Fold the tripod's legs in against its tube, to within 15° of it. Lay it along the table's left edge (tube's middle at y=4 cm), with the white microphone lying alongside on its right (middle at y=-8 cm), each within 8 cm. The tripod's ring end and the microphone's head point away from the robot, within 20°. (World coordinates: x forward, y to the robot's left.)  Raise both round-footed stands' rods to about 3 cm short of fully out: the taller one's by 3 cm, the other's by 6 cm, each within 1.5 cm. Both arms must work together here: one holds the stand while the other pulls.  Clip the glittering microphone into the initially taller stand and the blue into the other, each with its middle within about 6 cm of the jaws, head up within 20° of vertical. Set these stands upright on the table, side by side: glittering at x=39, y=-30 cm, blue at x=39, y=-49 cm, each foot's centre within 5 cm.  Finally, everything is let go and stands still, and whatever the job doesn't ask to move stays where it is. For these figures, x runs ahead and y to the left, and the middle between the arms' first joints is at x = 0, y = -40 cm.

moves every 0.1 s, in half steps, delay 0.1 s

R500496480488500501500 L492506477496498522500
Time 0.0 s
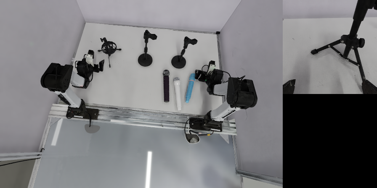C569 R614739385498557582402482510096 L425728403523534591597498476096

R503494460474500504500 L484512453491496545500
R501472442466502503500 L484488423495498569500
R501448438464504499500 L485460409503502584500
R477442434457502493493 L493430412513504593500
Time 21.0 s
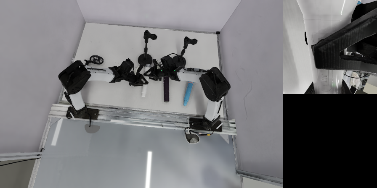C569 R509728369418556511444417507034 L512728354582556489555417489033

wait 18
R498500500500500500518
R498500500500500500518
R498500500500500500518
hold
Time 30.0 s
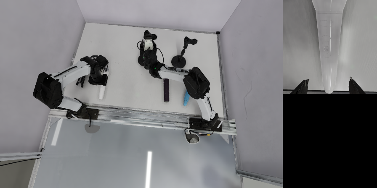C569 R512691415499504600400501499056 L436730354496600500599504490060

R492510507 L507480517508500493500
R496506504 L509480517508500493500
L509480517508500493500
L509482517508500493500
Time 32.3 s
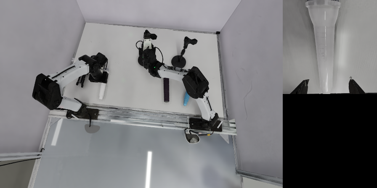C569 R510693417497506600400504497024 L439727359503600509599499487060

R462422481502466500490 L569480561562536471500
R441404464504446504490 L571480561562536469500
R426400448507426508490 L573476563564536469500
R420396432509416511490 L575472564564536469500
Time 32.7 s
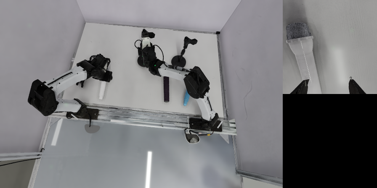C569 R506692417486511598401506485024 L448725366520593532595490469060

R422398422511412515490 L577464564568538467500
R426398420513412517490 L581458562567538465500
R432404423516414519490 L579454558569538463500
R440408426518418521490 L581446556569538463500
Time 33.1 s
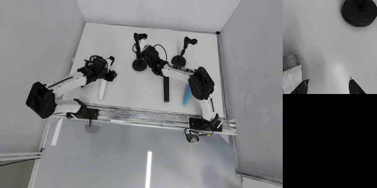C569 R494692408450517585414503449024 L457724373537578549587489452060

R453416435520430521490 L576446550569538463500
R461424443520440521490 L572448549565536465500
R475440458522460520490 L563456541562532467500
R488458473519476519490 L559456538558530469500
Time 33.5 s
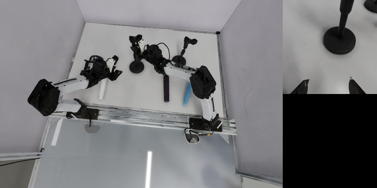C569 R487692403427516567432499426024 L467721379556558558576492435060

R494466480519488519490 L547462534550526472500
R497474486517492515490 L537468531544522474500
R499482490515494513490 L522484520531514482500
R499488492515496513490 L511498511521510488500
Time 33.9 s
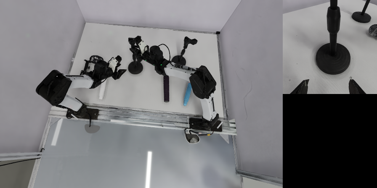C569 R486693400423513563437499422024 L473722383568543559567497426060

R499498492513496509490 L504494506515506491500
R500508494511496507490 L498488504511504493500
R500506494508498505490 L496486500510502493500
R500506494506498506490 L496486498510500495500
